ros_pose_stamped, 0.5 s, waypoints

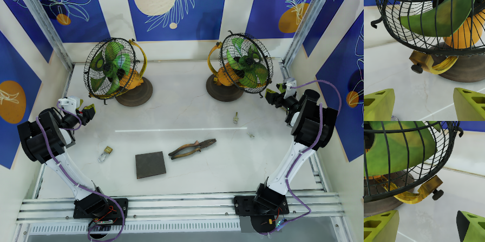R 491 -427 102, 89 42 -17, 43 -90 -1, 53. L 431 410 101, 89 -41 -18, -41 -91 1, 54. Camera -178 -13 962, 51 0 -86, -2 -100 -2
right_pose: {position: {x: 0.4911, y: -0.4268, z: 0.1022}, orientation: {x: -0.748, y: -0.167, z: -0.627, w: 0.143}}
right_gripper: {position: 0.0534}
left_pose: {position: {x: 0.4305, y: 0.4103, z: 0.1009}, orientation: {x: 0.751, y: -0.161, z: 0.625, w: 0.138}}
left_gripper: {position: 0.0543}

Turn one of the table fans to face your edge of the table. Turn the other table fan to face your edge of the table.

right_pose: {position: {x: 0.5316, y: -0.4136, z: 0.0933}, orientation: {x: -0.737, y: -0.213, z: -0.615, w: 0.183}}
right_gripper: {position: 0.0550}
left_pose: {position: {x: 0.4836, y: 0.3932, z: 0.0935}, orientation: {x: 0.737, y: -0.215, z: 0.616, w: 0.178}}
left_gripper: {position: 0.0546}
